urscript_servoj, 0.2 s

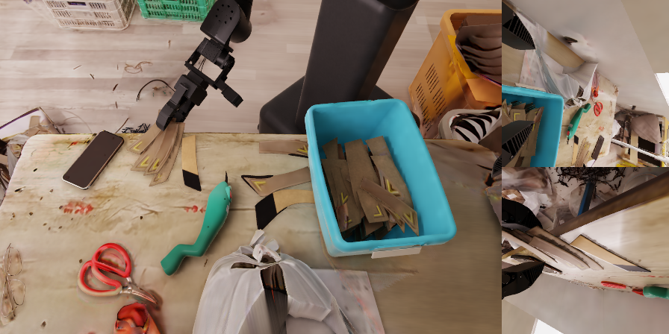R joints -1 -24 42 -72 64 24 -10, 457 -192 13, 91 13 -40, 37 20 91, 42. L joints 37 11 58 -141 7 41 -70, 267 435 319, 75 -32 -57, -41 -91 -2, 94. Camera 609 315 723, -30 -34 -89, -75 67 0
servoj([-0.0231, -0.4196, 0.7311, -1.2633, 1.1220, 0.4126, -0.1800]) # right
rq_move(142) # right
servoj([0.6515, 0.1867, 1.0198, -2.4535, 0.1289, 0.7213, -1.2154]) # left
rq_move(0) # left

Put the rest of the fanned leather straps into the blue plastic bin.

servoj([0.0002, -0.4473, 0.7299, -1.3153, 1.1254, 0.4194, -0.1655]) # right
rq_move(245) # right
